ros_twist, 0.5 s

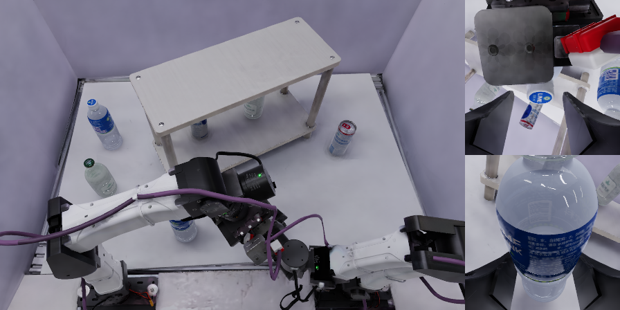R 166 -45 139, 83 55 -6, 53 -75 40, 57. L 139 -7 256, 22 -30 -93, -50 78 -37, 56. Camera -169 14 942, 53 -1 -85, -2 -100 0

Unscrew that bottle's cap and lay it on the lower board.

right_twist: {linear: {x: 0.001, y: -0.002, z: -0.001}, angular: {x: 0.01, y: 0.01, z: -0.01}}
right_gripper: {position: 0.016}
left_twist: {linear: {x: -0.004, y: -0.001, z: 0.000}, angular: {x: 0.00, y: 0.00, z: -0.01}}
left_gripper: {position: 0.014}
